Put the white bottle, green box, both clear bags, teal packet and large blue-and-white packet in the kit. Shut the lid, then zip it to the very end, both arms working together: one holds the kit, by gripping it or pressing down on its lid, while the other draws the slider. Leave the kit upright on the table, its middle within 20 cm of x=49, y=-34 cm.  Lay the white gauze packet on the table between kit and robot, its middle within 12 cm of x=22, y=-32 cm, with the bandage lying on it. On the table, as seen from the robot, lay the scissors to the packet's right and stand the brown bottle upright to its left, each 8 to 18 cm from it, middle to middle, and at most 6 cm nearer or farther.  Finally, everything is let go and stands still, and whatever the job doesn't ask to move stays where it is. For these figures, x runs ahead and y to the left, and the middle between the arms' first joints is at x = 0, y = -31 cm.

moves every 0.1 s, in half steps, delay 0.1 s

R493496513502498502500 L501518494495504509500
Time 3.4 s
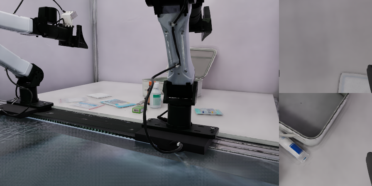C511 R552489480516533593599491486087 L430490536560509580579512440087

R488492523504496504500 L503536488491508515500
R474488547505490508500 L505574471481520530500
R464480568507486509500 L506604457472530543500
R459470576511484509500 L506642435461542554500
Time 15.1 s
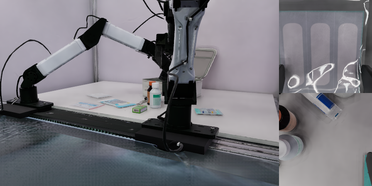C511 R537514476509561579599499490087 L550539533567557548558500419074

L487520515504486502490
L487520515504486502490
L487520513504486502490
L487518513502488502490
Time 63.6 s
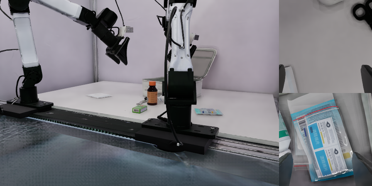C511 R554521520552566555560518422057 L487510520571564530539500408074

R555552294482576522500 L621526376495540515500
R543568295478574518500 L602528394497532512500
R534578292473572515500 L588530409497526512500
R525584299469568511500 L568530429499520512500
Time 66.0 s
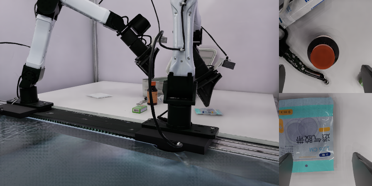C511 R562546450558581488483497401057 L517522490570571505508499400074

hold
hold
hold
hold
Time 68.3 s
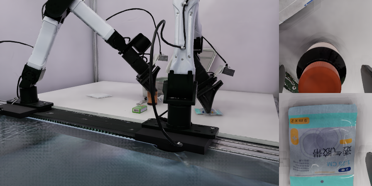C511 R565553456558580487485495401085 L518540490571571505508499400074

R498516500 L498524500
R496514500 L496524500
R496510500 L496524498
R496510500 L496524498
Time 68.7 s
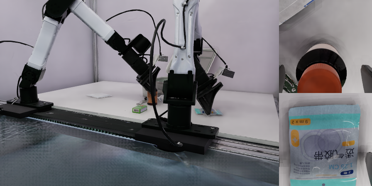C511 R565554456558580488485496401085 L518540490571570505508499400074

R496510498 L494524499
R496510498 L496516500
R496508498 L498506500
R498504502
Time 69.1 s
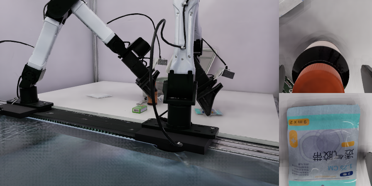C511 R565555456558580488485496401085 L517544490570571505508499400074

L502496500
hold
hold
hold
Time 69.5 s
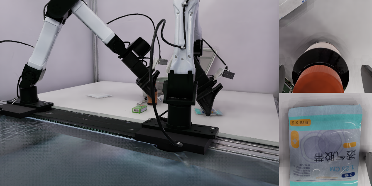C511 R565555456559580489485497401085 L518544490571571505508499400074

hold
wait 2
R498500498498500502460 L500498500500500502460
R498500498498500502460 L500498500500500502460
R498500498498500500460 L500498500500500502460
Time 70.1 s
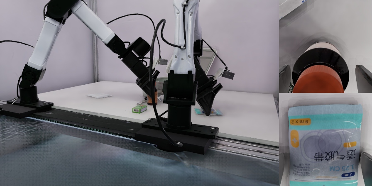C511 R565555456558581489485497401069 L518544490571571505508499400053

R500500500498500500460 L500498500500500502460
R500498500500500500460 L500498500500500502460
R500498500500500500460 L500498500500500500460
hold
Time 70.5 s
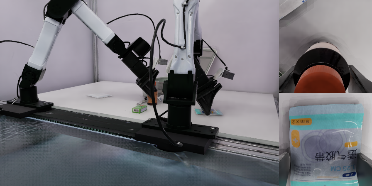C511 R565555456558581489486497401063 L518544490570571505508499400045

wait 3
R500492502 L500492500
R500486502 L500486500
R502478502 L500476500
R502468502 L500468500
R502462502 L502462500
R503458508 L504456502
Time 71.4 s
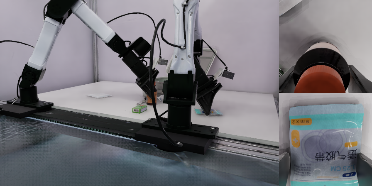C511 R564555455557581487486494401063 L517544490569573505508499400045

R503462512506500497490 L506456501501500494490
R503468514508500497490 L508456501501500492490
R505474514508500497490 L512456501503500490490
R505476514508500497490 L516456502503500488490
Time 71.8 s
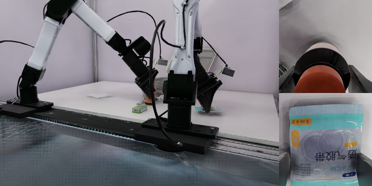C511 R564553454557581486486493401063 L516544490566575504508499400045

R505476516508500497490 L516456502503500488490
R505476516508500497490 L518458502503500488490
R505478516508500497490 L518458502503500486490
R505486510506500497490 L520462502503500486490
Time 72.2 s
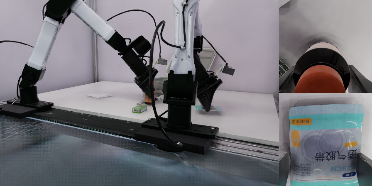C511 R564551455557581487486495401063 L516542490566575505508499400045

R502494504 L516474502501500490490
L512488503501500494490
L510500501
L504504500
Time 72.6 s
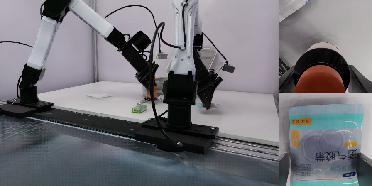C511 R565550456558581489486497401063 L517538490570572505508499400045

L502508500
L500508500
L500510500
L498510500
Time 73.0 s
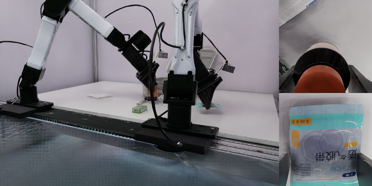C511 R565550456558581489486497401063 L518537490571571505508499400045

L498510500
L498510500
L498510500
L498510498
L488502497498496504490
L478494496499494506490
L442480483499484508490
L409468474497474508490
L359462459497464508490
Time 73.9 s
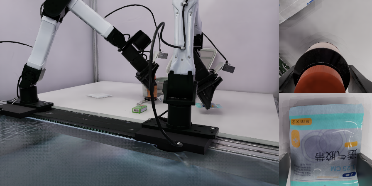C511 R565550456558581489486497401063 L516537489569572508510501401045

L329460454497456506490
L311484458498452504490
L302510465499450506490
L306536472499452508490
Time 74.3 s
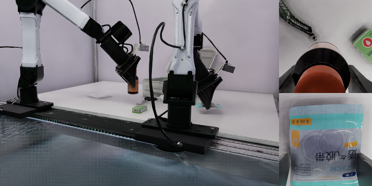C511 R565550456558581489486497401063 L494530480568571517524500403045

L313548478499456508490
L340548485500464504490
L361548493502470500490
L392546502502476500490
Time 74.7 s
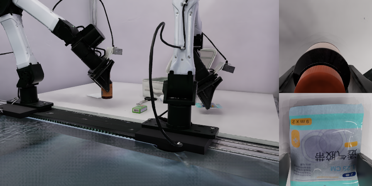C511 R565550456558581489486497401063 L470533473566571525536499407045

L414548506502480500490
L439550512502484504490
L457554516505486506490
L468550519505488506490
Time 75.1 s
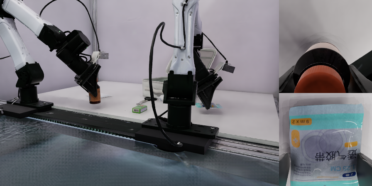C511 R565550456558581489486497401063 L460538471567570527540497408045

L476546518505490506490
L477536516505492506490
L481528514505492506490
L481522514504492504490
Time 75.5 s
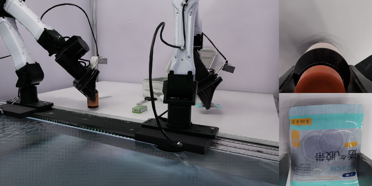C511 R565550456558581489486497401063 L458542472565570528541498409045

L479520514505492506490
L477520514505492506490
L477522516505492506490
L479520514505494506490
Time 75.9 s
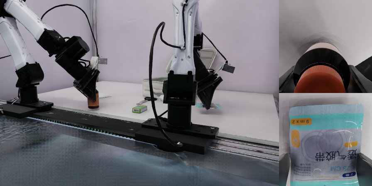C511 R565550456558581489486497401063 L458542472565570529542498409045

L485514509503496506490
L493506507
L492506505
L492506505
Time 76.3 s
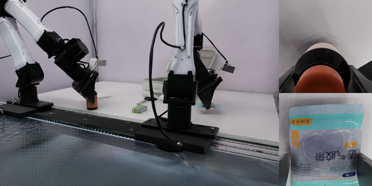C511 R565550456558581489486497401063 L457544473564570531544499410045

L492506503
L492506503
L492506501
L492506501
L492506501
L492506501
L492506501
L492506501
L492506503
R496490502498496502490 L492506503502500504522
R494478505498494502490 L492504501502500504522
R491452533505480506490 L494504501502500504521
R486432560509470507490 L504496500
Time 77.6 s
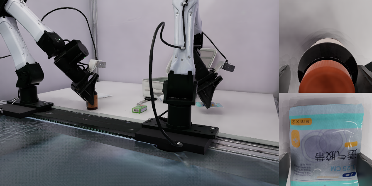C511 R565548457558581489487496401063 L455546474561572532544502410064

R481406598517454506490 L512478497497500494500
R472388627523442508490 L506470499498500496500
R462390648523428508490 L508448497
R455400657519420506490 L512428495497500494500
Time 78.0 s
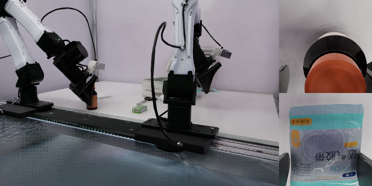C511 R565535472559581507506504400063 L453546474559574533544505411065

R443428666510412501490 L524404498499496490500
R434456675504406498490 L525392506501490490500
R427482682503402492490 L552380515503474486500
R425490688505400487490 L578370519502462482500
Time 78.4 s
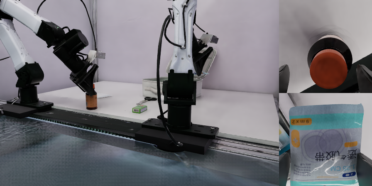C511 R561523497552579532544508410063 L455534474560572534546504411065

R428522670501408488490 L609402508498454484500
R428548653497414488490 L622442498495450490500
R438574608493430495490 L621494488494452499500
R447584573490444499490 L619520481492452499500
